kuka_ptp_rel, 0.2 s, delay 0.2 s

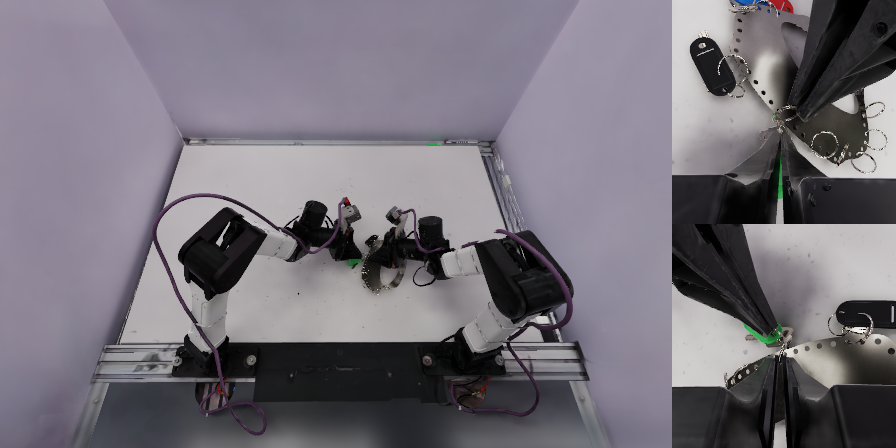R joints 15 97 27 33 -47 3, 275 -100 35, 33 85 -42, 71 -51 -48, 2. L joints -37 116 54 30 43 -6, 285 -59 35, 7 -91 -40, -85 -26 46, 3. Camera -110 11 854, 52 -1 -86, -1 -100 0

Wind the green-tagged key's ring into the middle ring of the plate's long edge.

R: GRIP(0.0)
L: PTP_REL {A1 0.12, A2 0.22, A3 0.18, A4 -0.01, A5 0.11, A6 0.09}
L: GRIP(0.0)
